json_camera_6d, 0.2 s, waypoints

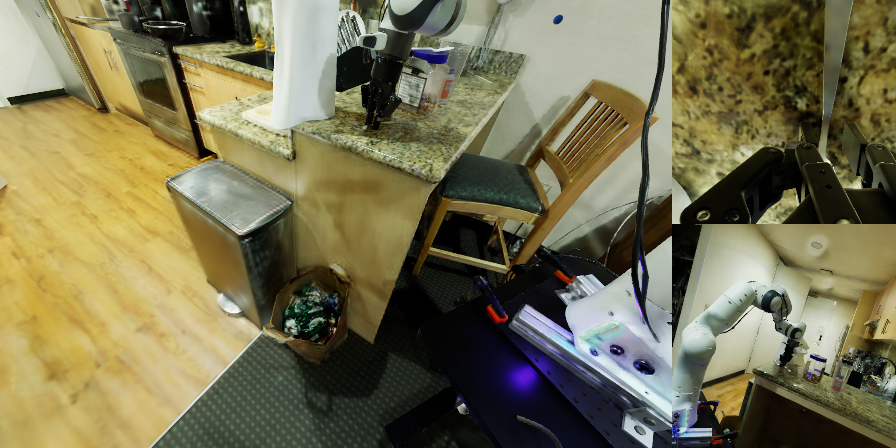R 104 -286 764, -20 79 58, 59 57 -57, 27. Camera 310, 7 -74 -67
{"arm": {"position": [0.104, -0.286, 0.764], "rotation": [0.784, -0.223, 0.580, 0.587, 0.572, -0.573], "gripper": 0.027}}

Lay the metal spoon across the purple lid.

{"arm": {"position": [0.103, -0.287, 0.764], "rotation": [0.786, -0.219, 0.578, 0.583, 0.571, -0.577], "gripper": 0.027}}
